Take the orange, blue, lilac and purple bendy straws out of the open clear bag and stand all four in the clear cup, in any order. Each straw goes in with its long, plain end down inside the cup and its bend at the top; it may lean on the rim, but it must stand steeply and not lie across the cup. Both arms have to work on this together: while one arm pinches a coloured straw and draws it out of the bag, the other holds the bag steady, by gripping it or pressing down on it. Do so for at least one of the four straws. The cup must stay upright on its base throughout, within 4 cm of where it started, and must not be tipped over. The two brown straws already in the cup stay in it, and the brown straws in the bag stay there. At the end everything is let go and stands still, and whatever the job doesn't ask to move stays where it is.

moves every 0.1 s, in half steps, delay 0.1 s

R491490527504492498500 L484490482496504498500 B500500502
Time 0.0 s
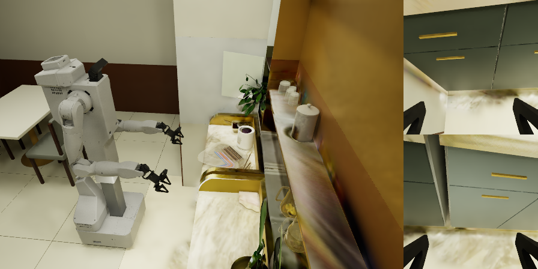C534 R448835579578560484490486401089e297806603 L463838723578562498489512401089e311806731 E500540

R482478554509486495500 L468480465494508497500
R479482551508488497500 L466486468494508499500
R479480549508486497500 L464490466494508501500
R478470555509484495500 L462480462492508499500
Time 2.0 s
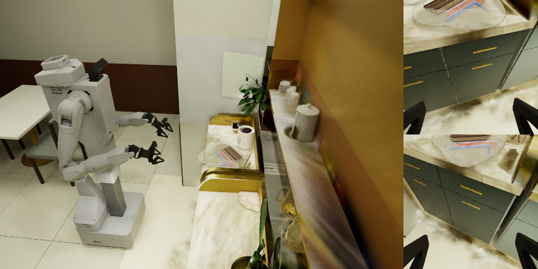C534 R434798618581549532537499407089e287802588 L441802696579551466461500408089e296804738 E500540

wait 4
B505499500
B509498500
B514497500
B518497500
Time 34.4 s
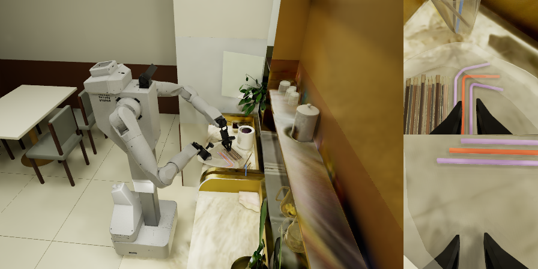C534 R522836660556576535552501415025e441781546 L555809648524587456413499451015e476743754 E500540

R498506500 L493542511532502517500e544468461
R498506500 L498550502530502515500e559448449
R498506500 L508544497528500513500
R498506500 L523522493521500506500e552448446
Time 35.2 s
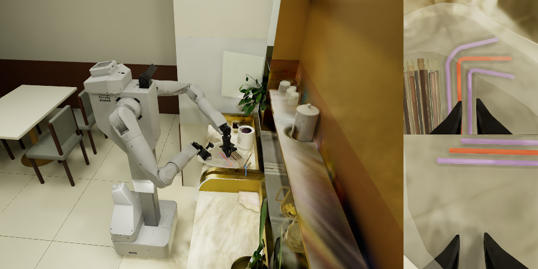C534 R522836660556576535552501415025e441781546 L555824647513597479413501452015e488734741 E500540

R498506500 L495528507
R498504500 L502516502e494520497
R498504500 L502512496e494522497
R498506500 L494522499
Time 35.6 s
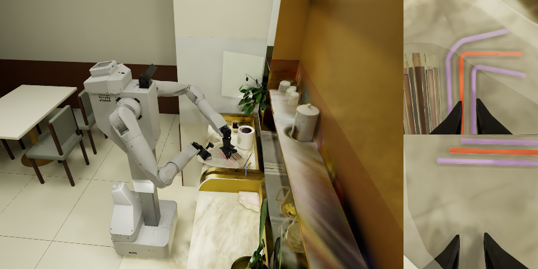C534 R522836660556576535552501415025e441781546 L556828648512597480413501451015e488737740 E500540

R498506500 L492526505
R498504500 L496516504
R498504500 L500506502
R498506500
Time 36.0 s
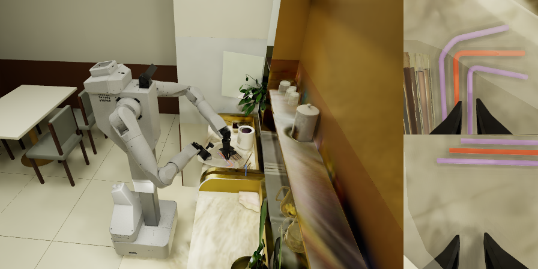C534 R522836660556576535552501415025e441781546 L554831649511598481413500451015e487738739 E500540

R498506500
R498506500
R498504500
R498504500
R498504500
R498506500
R498504500
R498504500
R498506500
R498506500
R498504500
R498504500 L500502498
R498506500 L498508496498498500500
R498506500 L498512496
R498504500 L496516498
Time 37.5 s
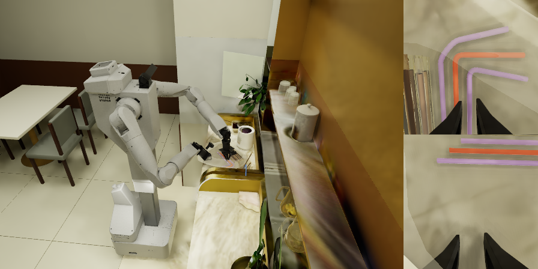C534 R522836660556576535552501415025e441781546 L555831648511597480413500451015e487739739 E500540

R498504500 L498514498
R498506500 L498514498
R498506500 L498514500
R498504500 L498514500
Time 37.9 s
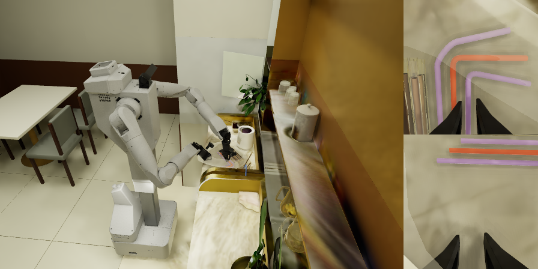C534 R522836660556576535552501415025e441781546 L554834648511597480413500451015e487741738 E500540

R498504500 L498512500e494516499
R498506500 L498510500e492516499
R498506500 L494510503
R498504500 L494506503
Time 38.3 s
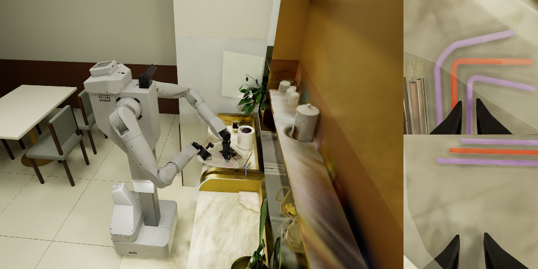C534 R522836660556576535552501415025e441781546 L555835647512597480413500451015e486743738 E500540

R498504500 L498502504
R498506500
R498506500
R498506500
R498506500
R498504500
R498504500
R498506500
R498506500
R498504500
R498504500
R498506500 L500500498500502498485
R498506500 L500502498500500500485
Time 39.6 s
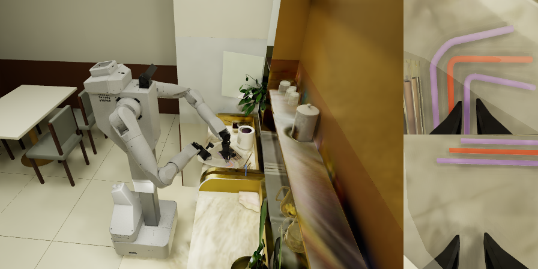C534 R522836660556576535552501415025e441781546 L554836648512597480413500451004e486743738 E500540

R498504500 L502502500
R498504500
R498506500
R498506500
R498506500
R498506500
R498506500
R498504500
R498504500
R498506500
R498506500
R498504500
R498504500
R498506500 L500488502498502498496
R498506500 L500478502
R498504500 L505460508494502497496
R498506500 L512444515491500493496
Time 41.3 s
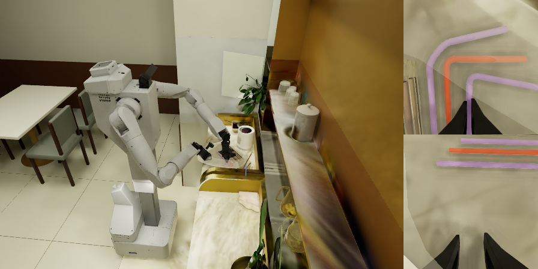C534 R522836660556576535552501415025e441781546 L553832647511597477412499452005e485741742 E500540

R498506500 L523426528485498488496
R498504500 L528416533478498486496
R498506500 L526414519474500485496
R498504500 L522414502472500483496
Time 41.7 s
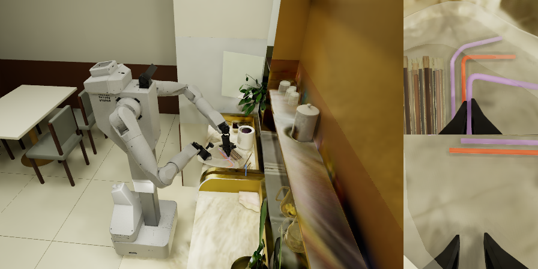C534 R522836660556576535552501415025e441781546 L559816651521590462412500452005e481737750 E500540

R498504500 L518418484470500483496
R498506500 L513424474470500483496
R498506500 L517426474470500483496
R498504500 L516430476470500485496
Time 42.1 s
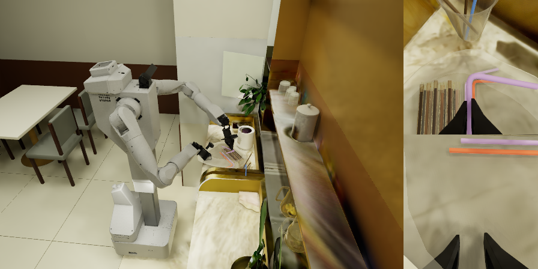C534 R522836660556576534552500415025e441781546 L563800644531578445412501452004e478735756 E500540

R498504500 L518438480472498485496
R498506500 L518442478474498485496
R498506500 L509468487485500492496e490516503
R498506500 L500494498e492514501
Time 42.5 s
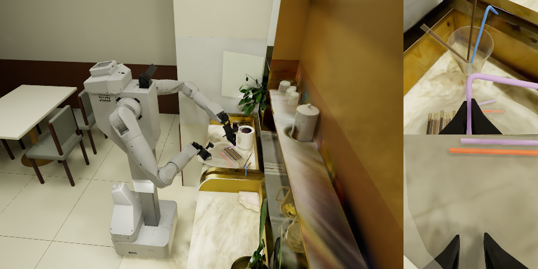C534 R522836660556576534552500415025e441781546 L567787640539563433413501451004e476736758 E500540

R498506500 L494510503
R498506500 L494512503
R498506500 L498504502
R498504500
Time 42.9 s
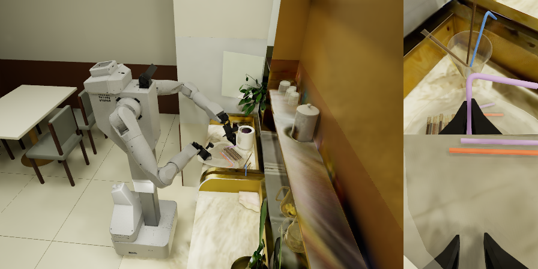C534 R522836660556576534552500415025e441781546 L566789640538564433413501451004e476737758 E500540

R498506500
R498506500
R498504500
R498506500
R498506500
R498504500
R498504500
R498506500 L512472481494500497496
R498506500 L524446459485500494496
R498506500 L532428442479500488496
R498506500 L531430430474502487496
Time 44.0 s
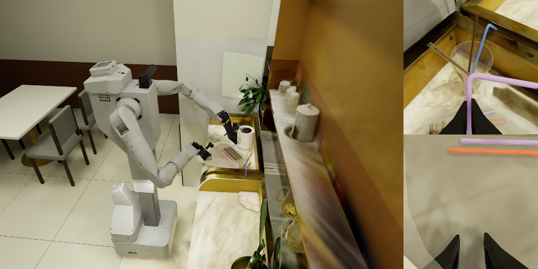C534 R522836660556576534552500415025e441781546 L570781635541557428413501451004e477738756 E500540

R498504500 L532438424472502485496
R498504500 L536444424470500483496
R498506500 L532460426468500485496e512546446
R498504500 L527474429468502485496e508552443
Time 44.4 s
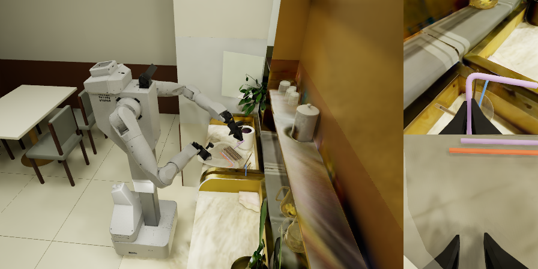C534 R522836660556576534552500415025e441781546 L579765620547531417413502451004e481742747 E500540

R498504500 L513500450479502492496
R498506500 L513510450479502492496
R498506500 L526496441470500485496
R498504500 L527522455470498483496
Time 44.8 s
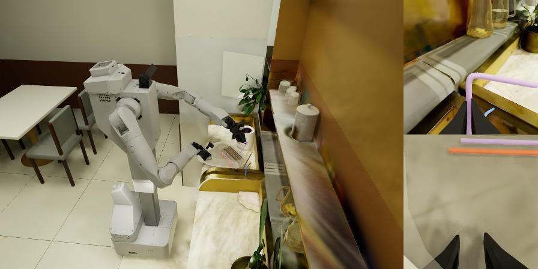C534 R522836660556576534552500415025e441781546 L583764613548513414413501451004e482750739 E500540

R498504500 L507556457472502485496
R498504500 L492584481483502494496
R498506500 L490592501492498499496
R496506500 L492558505e480536486
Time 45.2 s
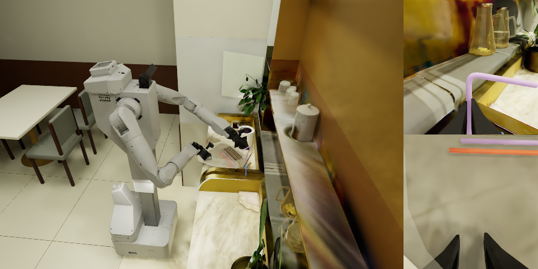C534 R522836660556576534552500415025e441781546 L583777607548498412412500452004e480759730 E500540

R498504500 L499546506e482532484
R498504500 L498546504
R498506500 L494546499498502500496
R498506500 L494538497
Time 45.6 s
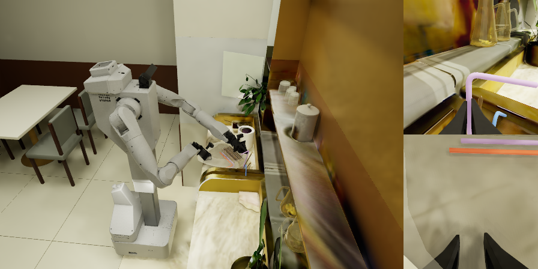C534 R522836660556576534552500415025e441781546 L584786610549497413413500451004e477764728 E500540

R498506500 L494534499
R498504500 L496526498
R498504500 L496520498
R498506500 L498510496
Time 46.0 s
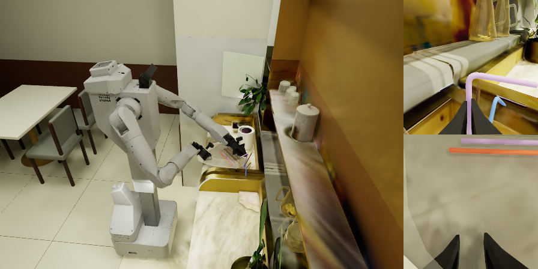C534 R522836660556576534552500415025e441781546 L583791611549497413413500451004e476765727 E500540

R498506500 L496510496
R498506500 L498512498
R498506500 L496516498
R498504500 L496518498
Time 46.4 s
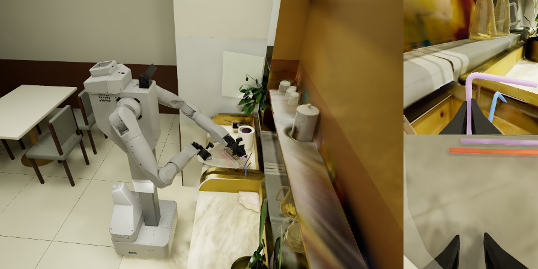C534 R522836660556576534552500415025e441781546 L583793612549497413413500451004e476766726 E500540

R498506500 L496512496
R498506500 L498504496
R498504500 L498498496
R498504500 L500498496
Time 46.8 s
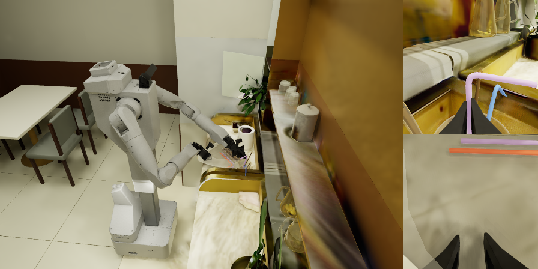C534 R522836660556576534552500415025e441781546 L583795612549497413413500451004e475767726 E500540

R498506500 L500498496
R498506500
R498506500
R498506500
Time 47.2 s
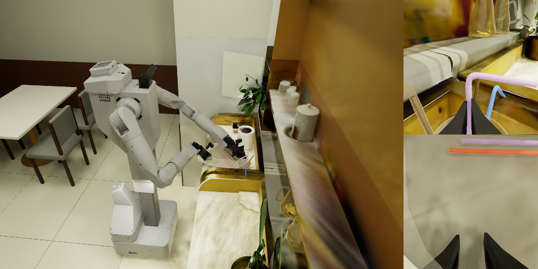C534 R522836660556576534552500415025e441781546 L583795611549497413413500451004e475767726 E500540

R498506500
R498506500
R498506500
R498506500
R498504500
R498506500
R498506500 L500500500500500500514
R498504500 L500500500500500500512
R498504500 L500500500500500500509
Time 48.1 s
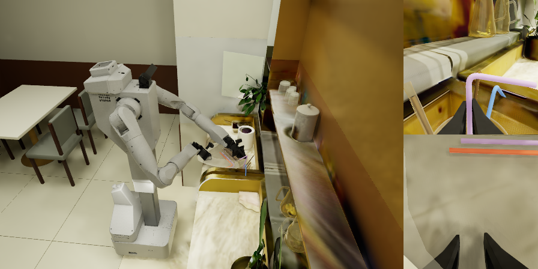C534 R522836660556576534552500415025e441781546 L582795611549497413413500451015e475767726 E500540

R498504500
R498506500
R498506500
R498504500
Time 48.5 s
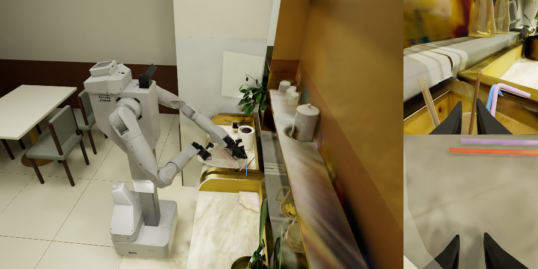C534 R522836660556576534552500415025e441781546 L582795611549497413413500451015e475767726 E500540

R498506500
R498506500
R498504500
R498504500
R498506500
R498504500
R498506500
R498506500
R498504500 L487496526511500507500
R498506500 L471490551521500512500
R498504500 L476486555517500508500
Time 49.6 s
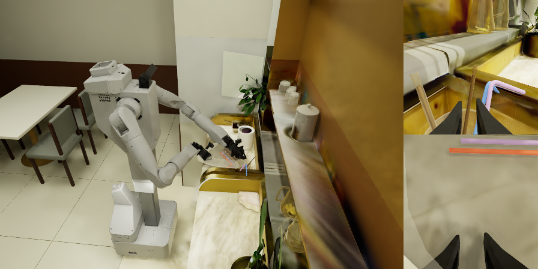C534 R522836660556576535552500415025e441781546 L576796611546506411411498454015e474765731 E500540

R498504500 L491488565521496510500
R498506500 L481496562530498515500
R498506500 L465494552532502517500
R498504500 L472498555532500517500
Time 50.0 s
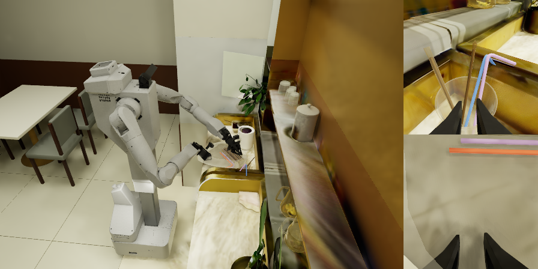C534 R522836659556576535552500415025e441781546 L572797625545531416412499452015e472757746 E500540

R498504500 L476504553532498517500
R498506500 L475508551534498516500e492472537
R498506500 L478508543534500516500e497476525
R498504500 L478510537532500517500
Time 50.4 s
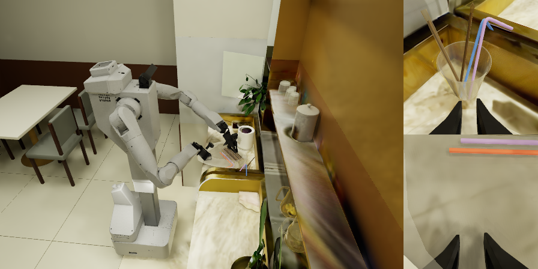C534 R522836659556576535552500415025e441781546 L567799634541553426413499451015e472751752 E500540

R498504500 L482514534532500517500
R498506500 L483512530532500517500
R498504500 L487512530532500517500
R498504500 L487516526532500517500
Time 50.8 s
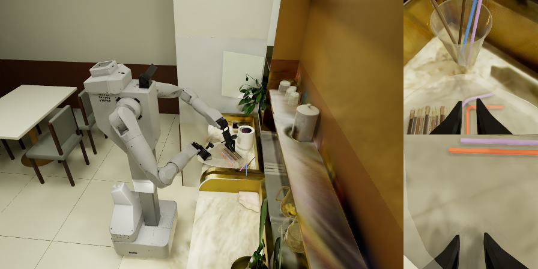C534 R522836659556576535552500415025e441781546 L562805642531577444413499451015e475746753 E500540

R498506500 L488522523532500517500
R498506500 L488528519532502517500
R498506500 L491536513532502517500
R498506500 L497540508532500517500e544466459
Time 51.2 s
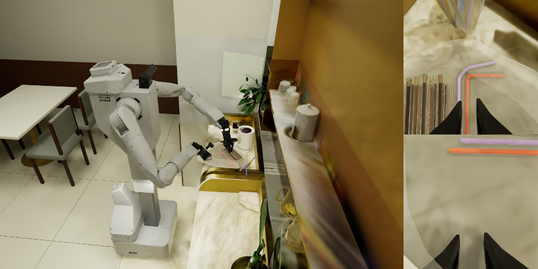C534 R522836659556576535552500415025e441781546 L559812647521590461413499451015e480742749 E500540

R498504500 L502548498528500515500e552458446
R498506500 L511542491525500511500
R498506500 L521518486517500504500
R498504500 L516508482506500501500
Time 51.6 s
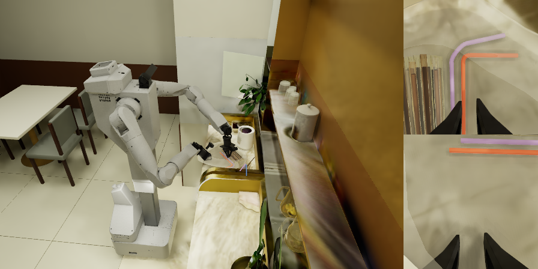C534 R522836659556576535552500415025e441781546 L558824647511597479413499451015e487737740 E500540

R498506500 L513514489
R498504500 L504526498
R498504500 L498530502502500502500
R498504500 L494526501
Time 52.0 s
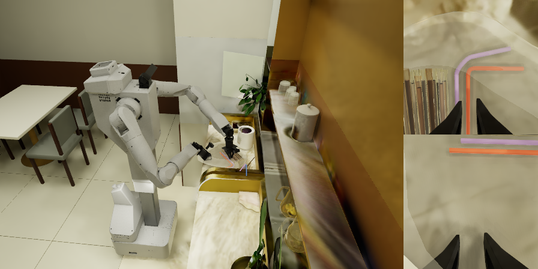C534 R522836659556576535552500415025e441781546 L560827647512597480413500450015e489737737 E500540

R498504500 L498518498
R498504500 L499514494
R498506500 L497516494
R498506500 L500516498
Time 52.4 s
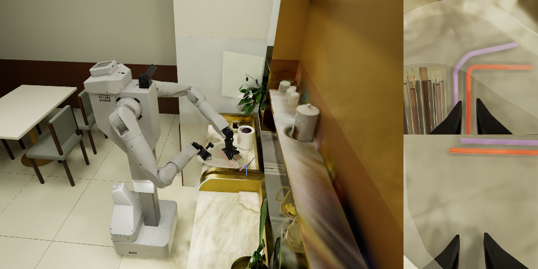C534 R522836659556576535552500415025e441781546 L560829647512597480413500451015e489738736 E500540

R498504500 L498512498
R498504500 L498508498e496514498
R498504500 L498502496e496512498
R498504500 L496506498
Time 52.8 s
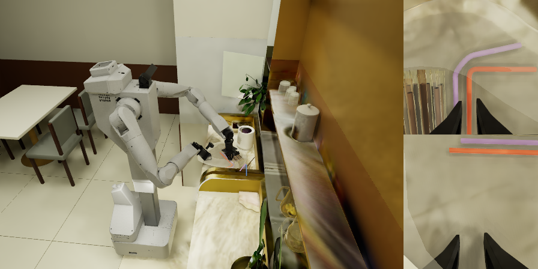C534 R522836659556576535552500415025e441781546 L560830646512597479413500451015e489739736 E500540

R498504500 L496504502
R498504500
R498504500
R498504500
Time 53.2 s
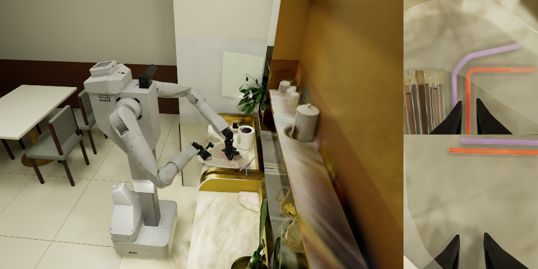C534 R522836659556576535552500415025e441781546 L559831646511597480413500451015e489740735 E500540

R498506500
R498504500
R498504500
R498504500
R498504500
R498506500
R498504500 L500504500
R498504500 L500508500502500500500
R498504500 L498512500
R498504500 L500512500
R498504500 L500512500
R498504500 L502512500
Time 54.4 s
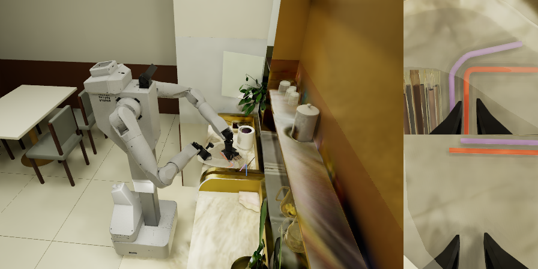C534 R522836659556576535552500415025e441781546 L559833647511597481413500451015e488741735 E500540

R498504500 L502512498
R498504500 L500512498
R498504500 L500510498
R498504500 L500510498
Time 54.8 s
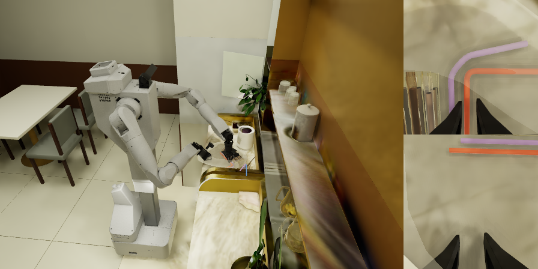C534 R522836659556576535552500415025e441781546 L559835647511597481413500451015e488742734 E500540

R498504500 L502506500e496512498
R498504500 Le496510498
R498504500
R498504500
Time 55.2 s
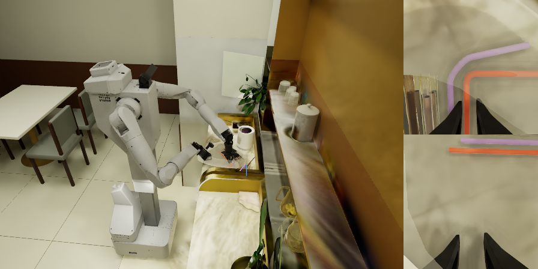C534 R522836659556576535552500415025e441781546 L559836646512597480413500451015e488743734 E500540

R498506500
R498504500
R498504500
R498504500
R498504500
R498504500
R498504500
R498506500
R498506500
R498504500 L500500498500500500485
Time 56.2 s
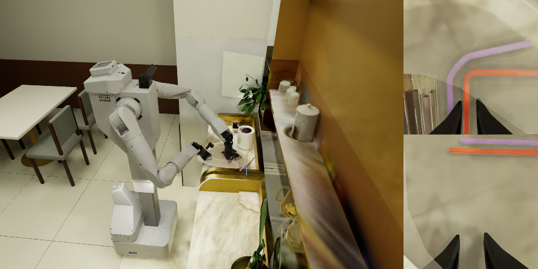C534 R522836659556576534552500415025e441781546 L559836647512597480413500451015e488743734 E500540

R498504500 L500500498500500500485
R498506500
R498504500
R498504500
